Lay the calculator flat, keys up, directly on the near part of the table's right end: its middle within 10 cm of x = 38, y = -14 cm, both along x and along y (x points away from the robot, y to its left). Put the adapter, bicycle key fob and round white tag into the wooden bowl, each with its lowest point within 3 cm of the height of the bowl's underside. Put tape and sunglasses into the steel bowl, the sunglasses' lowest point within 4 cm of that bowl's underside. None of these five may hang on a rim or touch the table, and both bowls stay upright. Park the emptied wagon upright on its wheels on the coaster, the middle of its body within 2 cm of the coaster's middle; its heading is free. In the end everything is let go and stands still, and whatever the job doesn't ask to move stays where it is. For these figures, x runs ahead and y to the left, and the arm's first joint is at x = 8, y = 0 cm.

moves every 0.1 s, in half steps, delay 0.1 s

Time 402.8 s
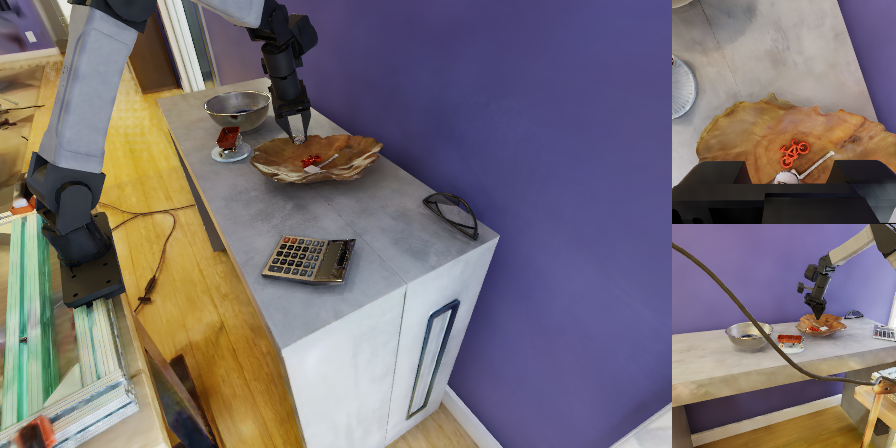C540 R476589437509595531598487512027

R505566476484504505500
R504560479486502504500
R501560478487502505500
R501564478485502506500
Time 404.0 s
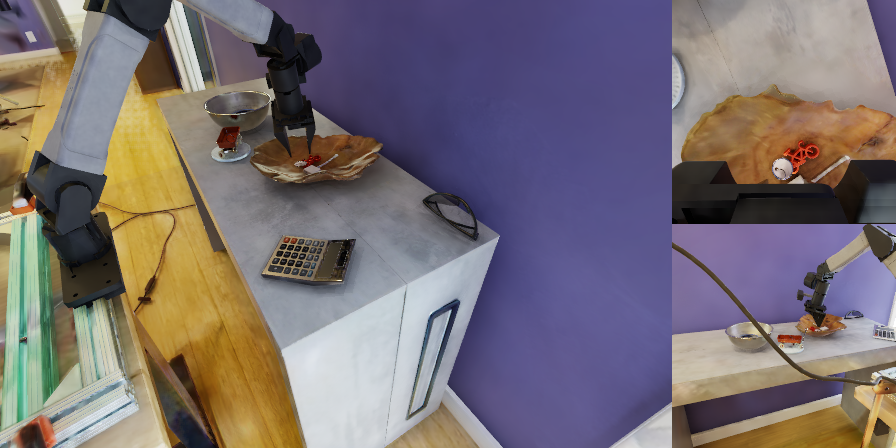C540 R475598435505596526599491512040

R502526487492502502500
R503508494
hold
R501496502
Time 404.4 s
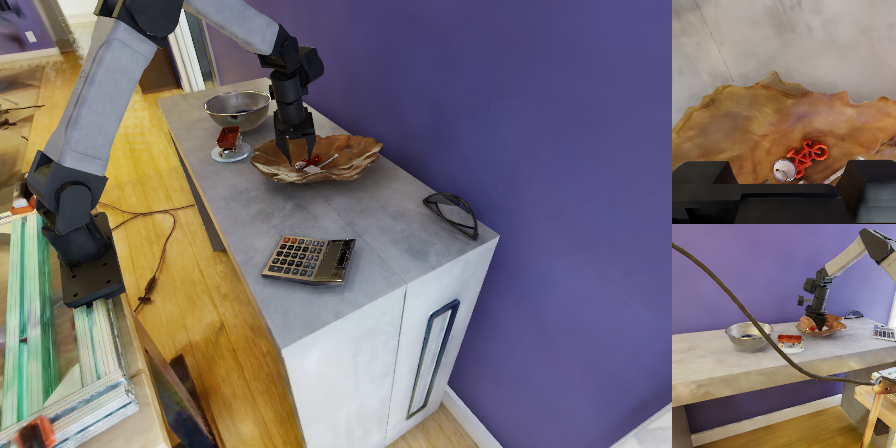C540 R476602433505597522599493512040

R499496503
R499496503
R499496503
R499496503
R499496503
R499496503
R501496502
R501496502
R501496502
R501496502
hold
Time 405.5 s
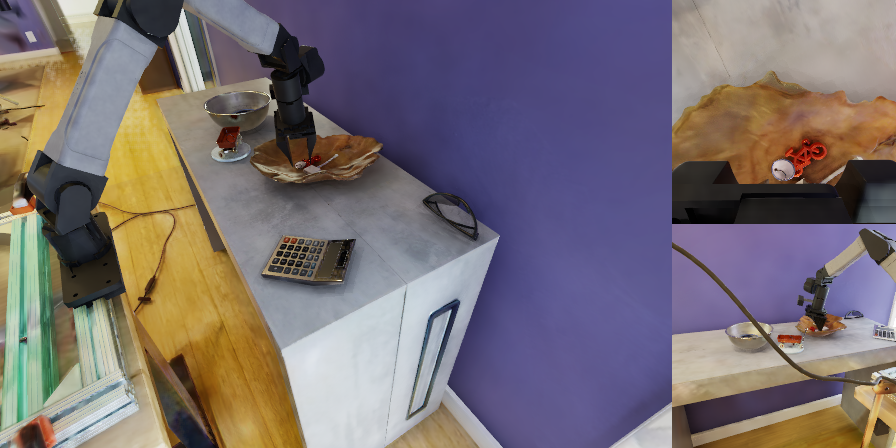C540 R476601433505597523599492512040

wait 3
R500488500502500499500
R502476503504500495500
R507450508509502495500
R511424515514506492500
R511406515515520498500
R511390515515534503500
